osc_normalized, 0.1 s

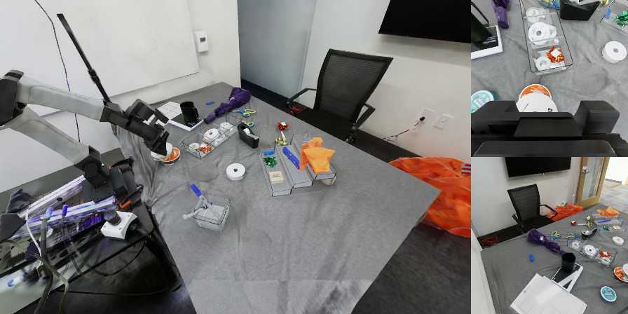R 261 -9 87, 55 3 -83, 5 -100 0, 39. Camera 192 -728 610, 39 62 -67, 81 -58 -6

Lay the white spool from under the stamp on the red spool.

[0.049, 0.014, -0.004, 0.001, -0.011, 0.020, 0.03]
